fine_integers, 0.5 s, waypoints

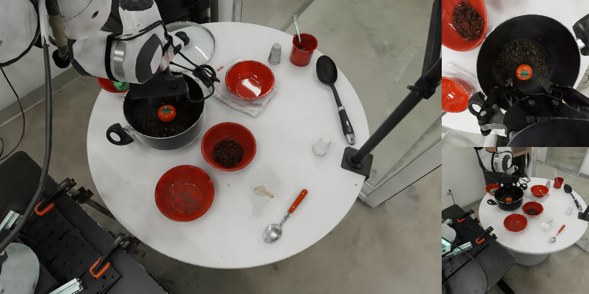R 559 121 103, 0 0 -100, -72 69 0, 79. Camera 248 -368 871, 34 30 -89, 64 -77 -1
55877,12095,10265,-12328,28865,-22,7856

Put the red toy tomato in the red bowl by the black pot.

55707,12452,2722,-12302,28890,-16,7801
